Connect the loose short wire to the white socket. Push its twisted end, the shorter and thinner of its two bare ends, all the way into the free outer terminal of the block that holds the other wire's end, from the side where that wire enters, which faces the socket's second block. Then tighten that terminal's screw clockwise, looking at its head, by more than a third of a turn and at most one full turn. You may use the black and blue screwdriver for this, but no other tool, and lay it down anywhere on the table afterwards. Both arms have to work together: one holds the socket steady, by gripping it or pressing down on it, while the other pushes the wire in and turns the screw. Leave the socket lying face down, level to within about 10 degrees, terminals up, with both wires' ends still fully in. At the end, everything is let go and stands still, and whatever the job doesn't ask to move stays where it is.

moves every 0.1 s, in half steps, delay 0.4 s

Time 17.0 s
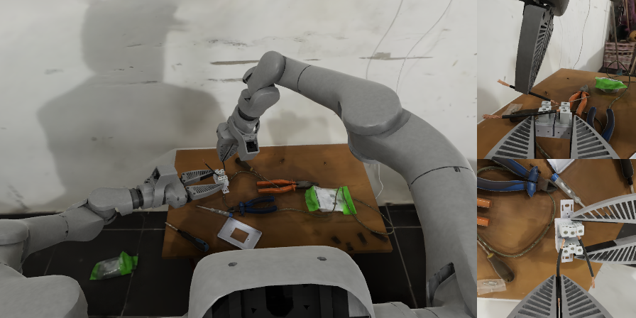C548 R481698429466592520411475463003e556605352 L479706415583530547548504412047e398619322

R503500498
R502498496
R501498494
R500496493 L500496503
R501494492 L499496506
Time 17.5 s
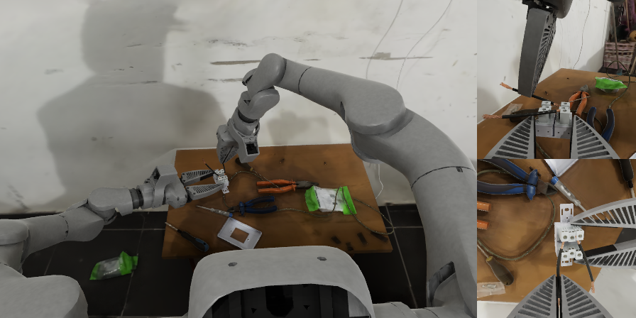C548 R481699428466592520411475462003e558605352 L479706415583530547548504412047e398619322

R501496492 L498496504
R500494493 L498496504
R500494493 L498496504
R499496496 L498496504
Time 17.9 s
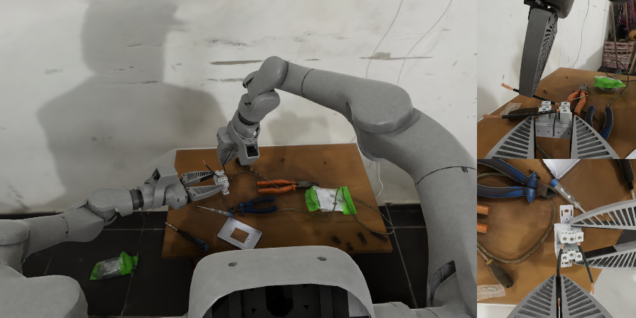C548 R481700426467592520411476463003e560605352 L479707414583530547548504412047e399619322

R500494500 L500496503
R500494500 L500496503
R500494500 L500498503
R498494501 L498498504
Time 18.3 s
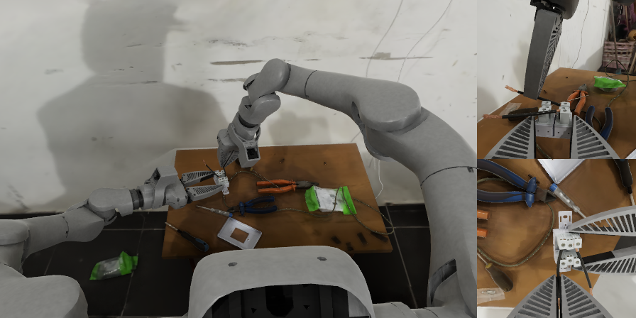C548 R481700425466592520411475463003e563604353 L479707414583530547548504412047e399619322

R500496500
hold
hold
hold
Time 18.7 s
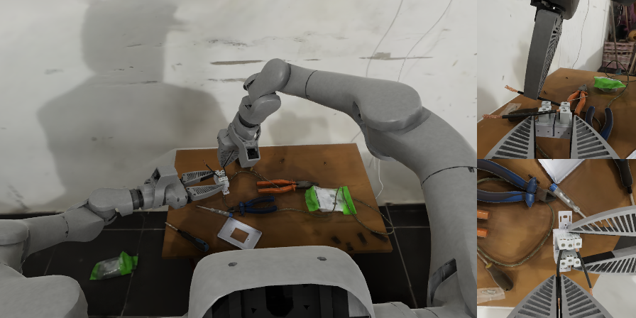C548 R481700425466592520410475463003e563604353 L479707414583530547548504412047e398619322

hold
R499498498499500498514
R499500498499500498510
R499500498499500498508
L504504495
L504504495
L504504495
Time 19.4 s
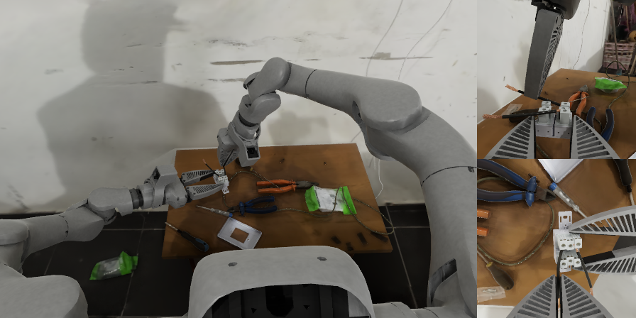C548 R481700425467592520410476463012e562604353 L478706415583530548549504413047e398619322

R505488497 L504502495
R509476496 L502502496
R523462484 L500502497
R536456467498500501500
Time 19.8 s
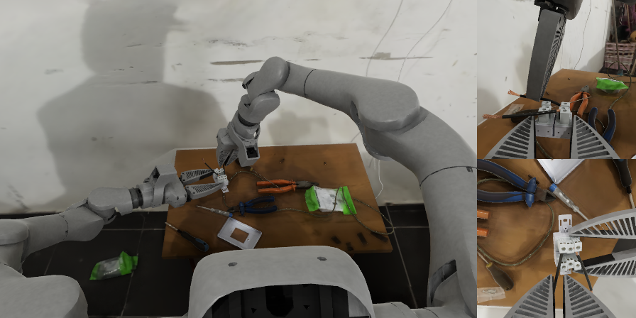C548 R481699425467592520410476463012e563603353 L478706415583530547548504413047e398619322

R541458441483512504500 L497502500502500503490
R543462423471524508500 L498500501506500505490
R530482422465540513500 L496492505512498514490
R519502430463556517500e585524474 L497488507520496520490
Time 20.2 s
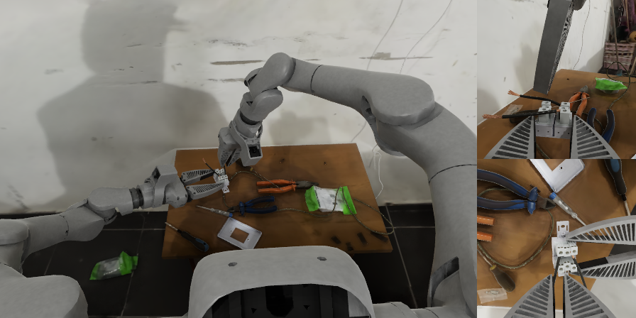C548 R485694419467593518411476463012e570600352 L479706415583530547548504412047e398619322

R512520437463564517500e586538466 L492478513525494529490
R505530438462568519500 L490476514530494535490
R498536442465570520505 L490468520532496541490
R495538445468572518505 L490468520531496544490
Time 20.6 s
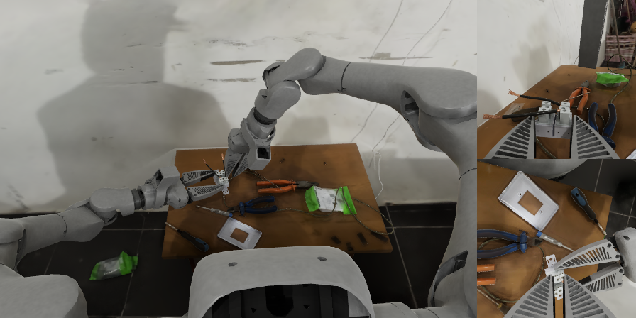C548 R489689403461592505408462494012e585599349 L479706415580534550548516414047e396615320

R488544445471572521509 L490468520532496546490
R483550446473572521507e552562448 L491470519531498547490e481464477
R480558448476570525510e543578443 L491470519525500546490e487472485
R473562445479568529507 L490476514522500545490
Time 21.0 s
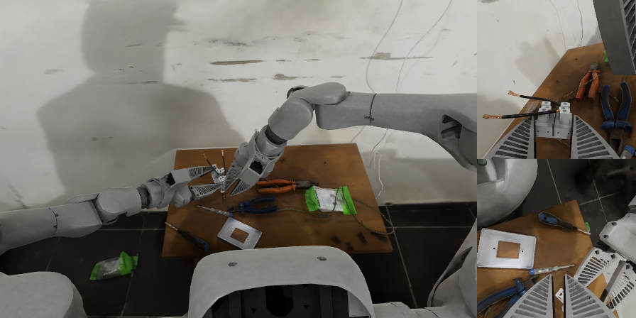C548 R487694391450586504424454546015e599607341 L477704417567544560541546421047e390605317

R470566448482566533510 L494480512518500539490
R465564451484564536507 L497480510515502531490
R460568457483558544510 L501484509510502520490
R454570459480554548507 L502488506506500513490
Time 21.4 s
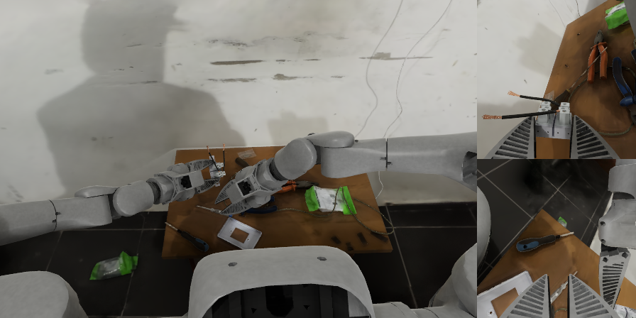C548 R480701382438576519466453581026e607619331 L475700420551551569521571432047e388599314

R447564471477548553510 L504494502503502508490
R436558479472544557507e461610410 L506496501
R441548493469536554500e452598422 L503496500
R444550491467528550500
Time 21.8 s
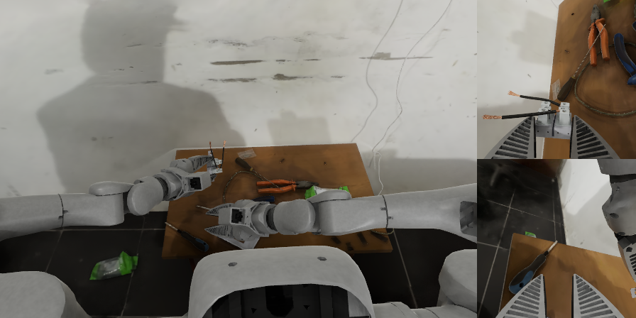C548 R471711377429558541518458589037e608638318 L474698421542554573509577437047e388596315

R460532502476518535500
R471520501483510522500
R486508500493506510500
R495506496
